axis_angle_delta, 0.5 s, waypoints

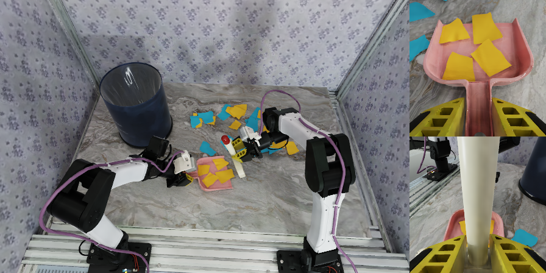R 322 -58 130, -30 89 -34, 95 32 1, 23. L 272 97 34, 14 -71 -69, -97 -22 3, 25. Camera -105 16 884, 55 3 -84, 5 -100 -1

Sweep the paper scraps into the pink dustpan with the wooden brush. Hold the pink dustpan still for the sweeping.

right position: 1.4 -1.6 2.3; rotation: 0.20 0.50 -0.84 3.9; gripper: 0.0
left position: -0.1 1.5 4.3; rotation: -0.88 -0.41 0.25 12.3; gripper: 0.0
